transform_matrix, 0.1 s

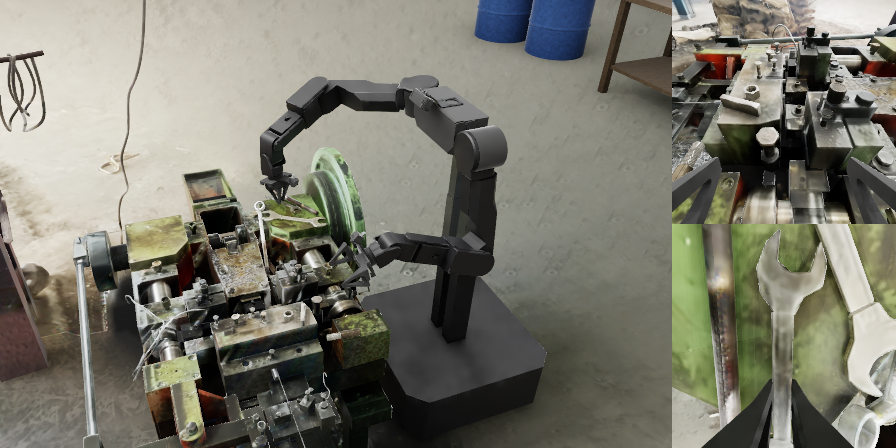R 493 -272 24, -8 17 -98, 86 51 2, 13. L 445 249 75, 94 3 -34, 4 -100 2, 100. Camera 871 1506 1155, -26 -78 -56, -95 32 0
right matrix: -0.508 0.858 -0.080 0.493 0.842 0.514 0.165 -0.272 0.182 0.017 -0.983 0.024; gripper: 0.013
left matrix: 0.339 0.043 0.940 0.445 0.030 -0.999 0.035 0.249 0.940 0.016 -0.340 0.075; gripper: 0.100

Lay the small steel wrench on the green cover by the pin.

right matrix: -0.512 0.855 -0.083 0.493 0.843 0.519 0.145 -0.274 0.167 0.004 -0.986 0.016; gripper: 0.000
left gripper: 0.099
